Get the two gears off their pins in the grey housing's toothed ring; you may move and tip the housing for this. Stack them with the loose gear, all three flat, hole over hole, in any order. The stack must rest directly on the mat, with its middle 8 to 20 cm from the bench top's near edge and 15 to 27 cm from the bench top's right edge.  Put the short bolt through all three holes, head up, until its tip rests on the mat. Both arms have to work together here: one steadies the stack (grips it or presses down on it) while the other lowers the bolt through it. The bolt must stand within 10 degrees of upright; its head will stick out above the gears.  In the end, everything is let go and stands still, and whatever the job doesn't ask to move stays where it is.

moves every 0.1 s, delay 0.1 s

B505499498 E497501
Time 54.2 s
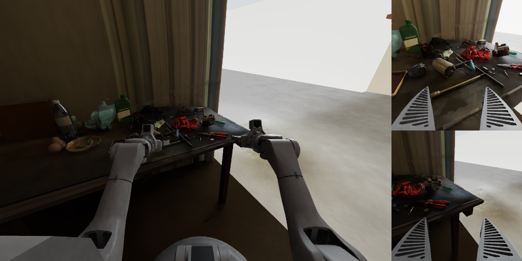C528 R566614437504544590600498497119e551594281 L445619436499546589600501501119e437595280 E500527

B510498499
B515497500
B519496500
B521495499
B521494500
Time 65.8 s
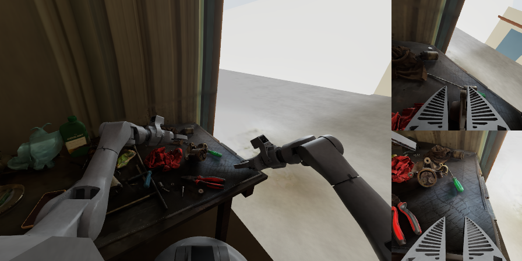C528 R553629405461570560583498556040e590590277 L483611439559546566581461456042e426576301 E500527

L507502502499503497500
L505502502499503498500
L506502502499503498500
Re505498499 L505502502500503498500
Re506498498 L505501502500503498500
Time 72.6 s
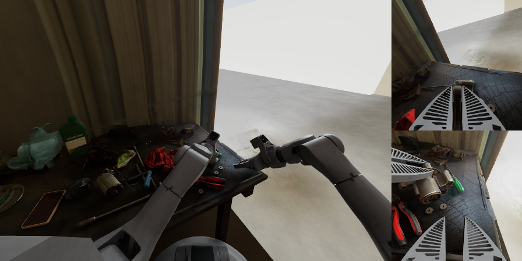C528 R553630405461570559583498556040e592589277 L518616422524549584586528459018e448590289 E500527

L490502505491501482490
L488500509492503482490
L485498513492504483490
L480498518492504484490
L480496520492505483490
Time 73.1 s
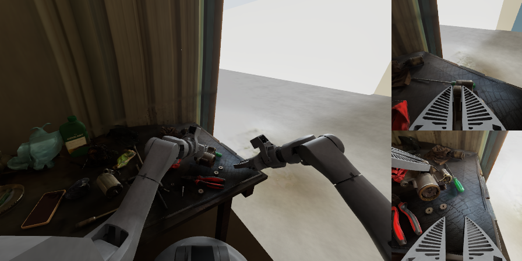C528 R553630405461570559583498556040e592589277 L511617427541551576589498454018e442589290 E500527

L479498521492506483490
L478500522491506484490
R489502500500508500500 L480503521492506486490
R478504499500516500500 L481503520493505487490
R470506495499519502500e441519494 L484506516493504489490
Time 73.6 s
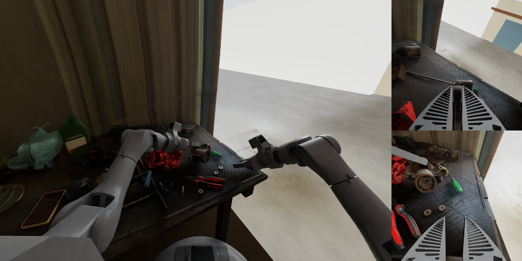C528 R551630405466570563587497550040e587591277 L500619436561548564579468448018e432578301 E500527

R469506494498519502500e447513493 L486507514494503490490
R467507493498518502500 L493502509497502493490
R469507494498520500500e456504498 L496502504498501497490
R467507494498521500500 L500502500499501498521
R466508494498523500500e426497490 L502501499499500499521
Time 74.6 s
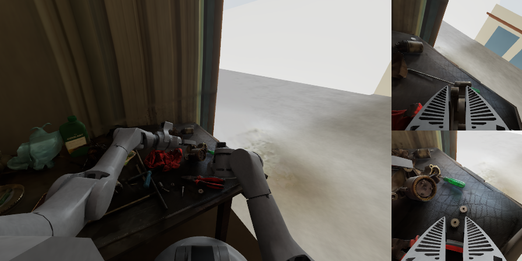C528 R526636403507572569600499492040e538593270 L494619440568545558573457448036e427569308 E500527

R499503499 L487491484
L483484479
L482485481
L489497474494497505489
L494504466489494509489
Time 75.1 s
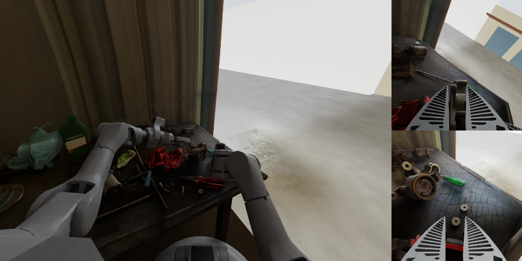C528 R525637402507572569600499490040e538593269 L485611432565548559576458451031e422573301 E500527

Re495498499 L501505459488493509494
Re495498499 L503504458489494509500
R498501499 L504504462491495508500
R502500500 L494507459489493511500e463482494
L492507448488492513500e471485494
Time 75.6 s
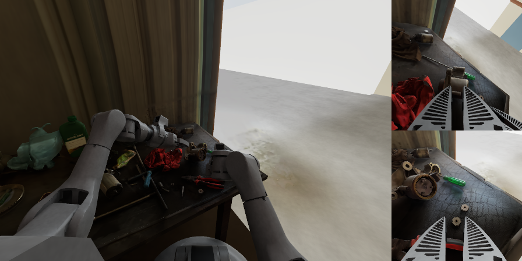C528 R525637402508572569600499490040e537593269 L487611419554561558584460463024e419575297 E500527

L493506439486492514500e481491495
L493506446488493512500e483491496
L493506441487493513500e456462497
L491507438487492514500e435422502
L484509438486490515500e431390509
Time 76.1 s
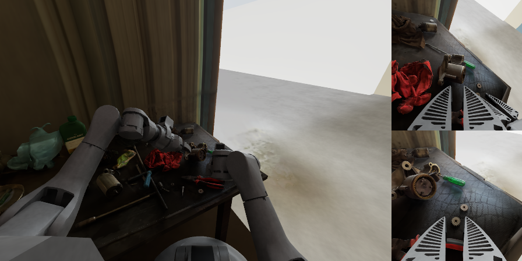C528 R525637402507572569600499490040e536593269 L492610405545571554589466471024e411568297 E500527

L471512453488489512500e448404506
L464511460489486511500e465403508
L470502470493487511500e485405515
L485492475496489510500e504405522
L490486486498492507500e509425518
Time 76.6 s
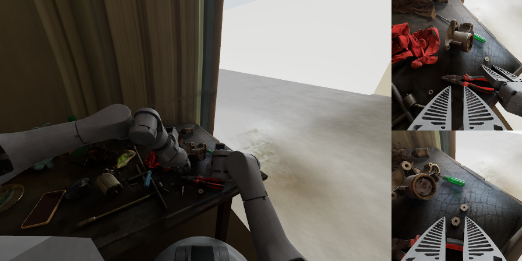C528 R525637402508572569600499490040e536593269 L488620382526587543597478486024e397532303 E500527

L492491486498492508500e520429520
L497496487498492508500
L505497488499494507500
L506497493500497505500
L505503495500499503500e523481512
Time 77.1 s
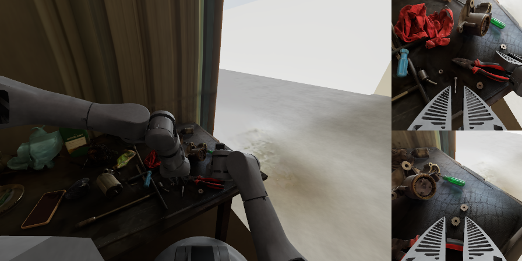C528 R525637402508572569600499490040e536593269 L485624371508592538600491500024e407506314 E500527

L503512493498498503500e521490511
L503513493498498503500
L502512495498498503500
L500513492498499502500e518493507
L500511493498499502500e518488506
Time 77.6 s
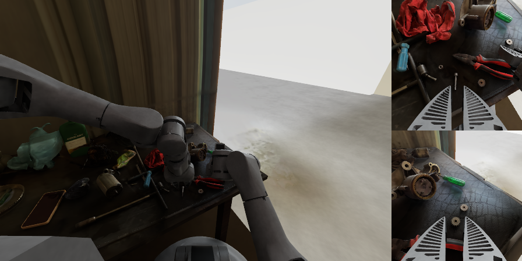C528 R525637402508572569600499490040e536593269 L486630367501594535600497504024e417502319 E500527

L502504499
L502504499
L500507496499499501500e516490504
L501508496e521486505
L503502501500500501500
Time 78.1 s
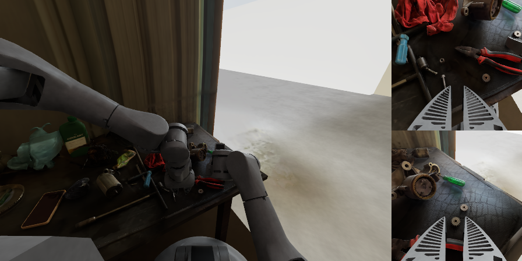C528 R525637402508572569600499490040e536593269 L486633366499594534600499506024e423499321 E500527

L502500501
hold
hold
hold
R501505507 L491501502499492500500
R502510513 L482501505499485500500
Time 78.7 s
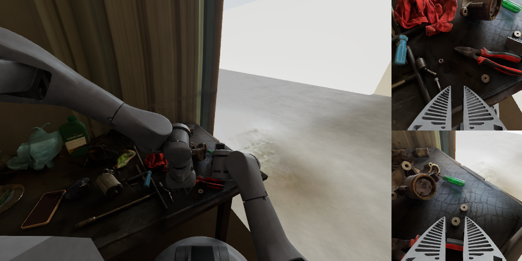C528 R525637403507572569600499491040e537593269 L486633366498594534600499508024e426497321 E500527

R504509511 L479501508500482500500
R503507506 L479501507500481500500e504499501
R502507503 L479502506500482500500e504499501
R501507502 L480501509501483500500
R500504501 L484506507500487500500
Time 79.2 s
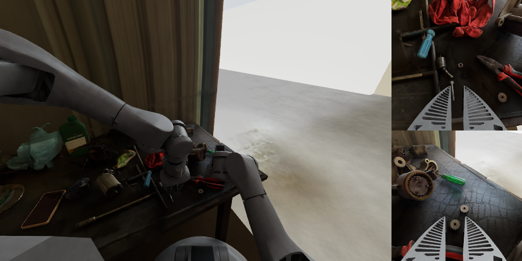C528 R526641406507572569600499490040e538593271 L475634369487594531593500538024e427498322 E500527

R498502500 L490512505500492499500
R498501500500500499495 L495515503500496500500
R498501499500500499495 L498515502
R498500500500500500494 L499513500
R498500500500500500494 L499511500
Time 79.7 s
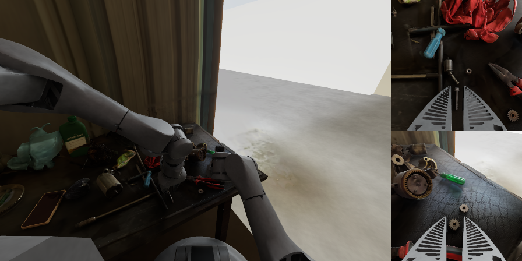C528 R526642406508572569600498490034e538593271 L471639372484594530588500547024e428502323 E500527

R499500500500500500494 L500510500
R499500500500500500494 L500509500
R499500500500500500494 L500507500
R499500500500500500494 L500504500
R499500500500500500494 L500502500500501499495
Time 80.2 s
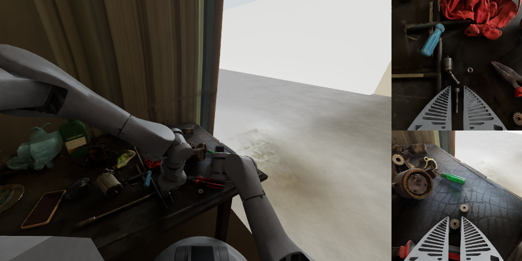C528 R526642406508572569599498490023e538593271 L471642372484594530588500547024e428504324 E500527

R500500500500500500494 L500501500500501499495
R500500500500500500495 L500501499499501500494
R500500500500500500495 L501501499499501500494
R500500500500500500507 L500501499500500500494
L500500499500500500495
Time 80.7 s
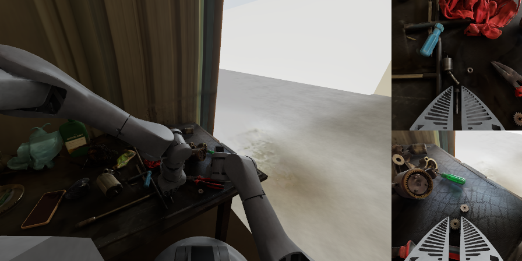C528 R526642406508572569599498490022e538593271 L471642372485594530588499547013e428504324 E500527

L500500499500500500495
L500501500500500500495
L500501500500500500495
L500500500500500500507
hold
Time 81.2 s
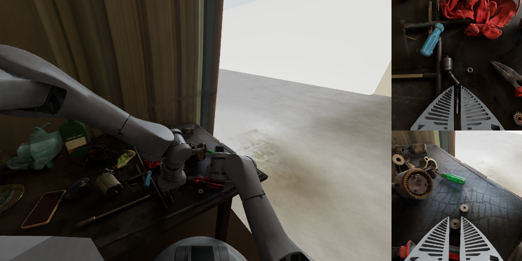C528 R526642406508572569599498490022e538593271 L471642372485594530588499547011e428504324 E500527

R500494501
R501488502
R503487504
R507489506
R511494512
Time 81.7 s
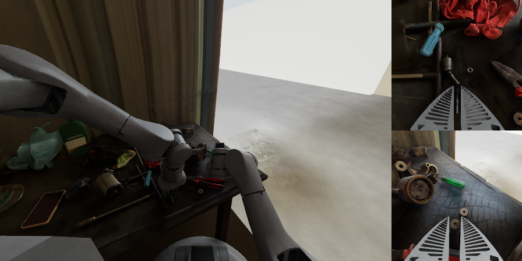C528 R527638407508572569599498490022e538592273 L471642372485594530588499547011e428504324 E500527

R514498517
R515502518
R515504518
R510504512 L500496500
R506505507 L500492500
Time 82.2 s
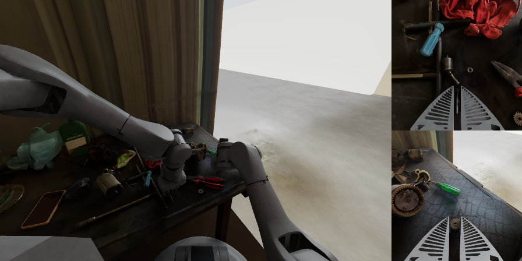C528 R532638415508572569600498490022e541590279 L471642372485594530588499547011e428504324 E500527

R503503502 L500485500
R502501501 L501481499
L502482500
Re506502501 L502485501
Re506502500 L502488500
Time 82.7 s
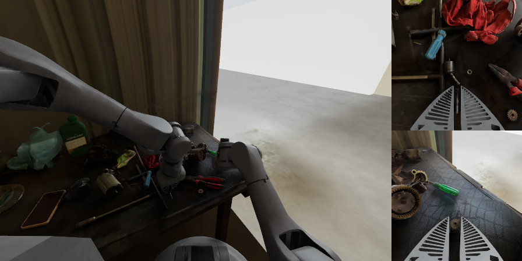C528 R533639416508572569600498490022e542590280 L471636372484594530588500547011e426500322 E500527

R503501500 L502489500
R501501500 L501491500
L501491500
L502492499
L502491499
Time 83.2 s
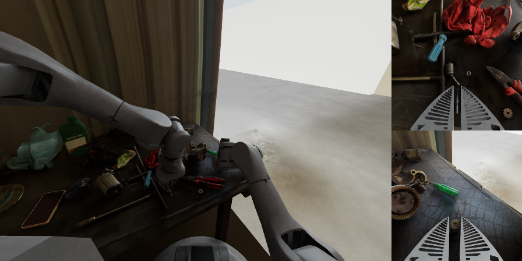C528 R534639416508572569599498490022e543591281 L471632372484594530588500547011e425498321 E500527

L502493499
L502496500
L502498499
L502498499
L502498499
L501498500
hold
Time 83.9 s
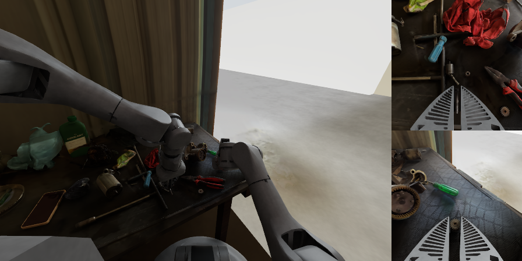C528 R533639416508572569599498490022e543591281 L471630372485594530588499547011e425496321 E500527

hold
hold
hold
R500500500500500500519 L497498496498508500500
R500500500500500500519 L494497493497515500500
R500500500500500500512 L490496492497518500500
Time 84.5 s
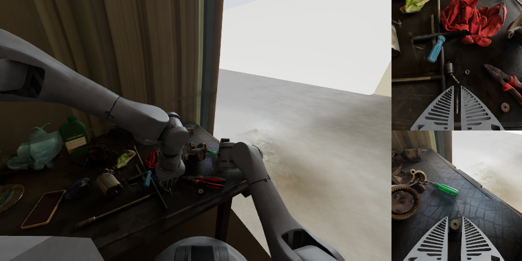C528 R533639416508572569599498490038e543591281 L470630370488595529593501537011e422494318 E500527

L490495492497519499500
R499491497 L489495491497519499500
R499483494 L488495490498519499500e487482484
R495482488500495501500 L488496488498519499500e489481484
R492485484500491501500 L489493490499519500500
